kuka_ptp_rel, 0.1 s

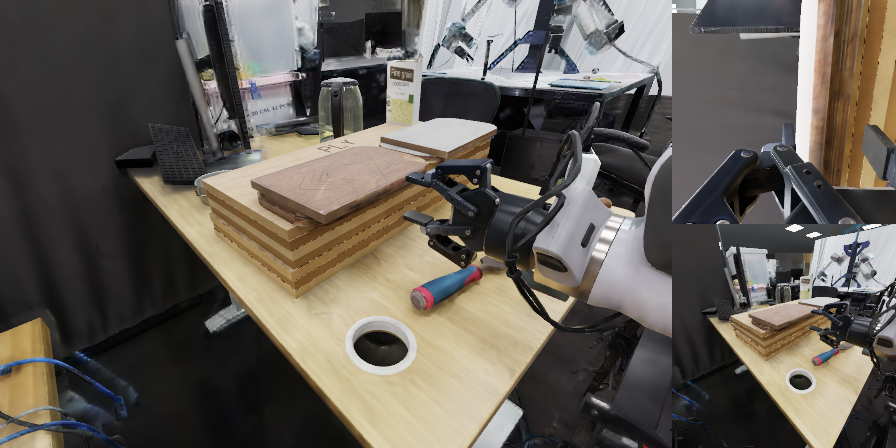R joints 19 11 24 -169 -143 89 85, 424 189 160, 99 10 -1, -1 0 -100, 54. Camera 164 513 357, 70 -51 -50, -61 -79 -4

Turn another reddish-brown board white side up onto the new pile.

PTP_REL {A1 0.00, A2 -0.02, A3 -0.46, A4 0.45, A5 -0.44, A6 0.47, A7 -0.12}
GRIP(53.9)
